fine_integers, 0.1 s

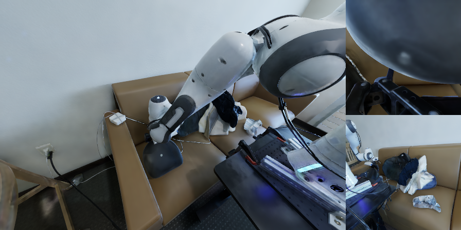R 505 448 148, 7 5 -100, -5 100 5, 87. Camera 95 575 760, 64 -38 -67, -46 -89 6
50504,44792,14797,-811,30722,793,8743

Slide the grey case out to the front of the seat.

44501,41898,14391,-2015,31458,397,8804
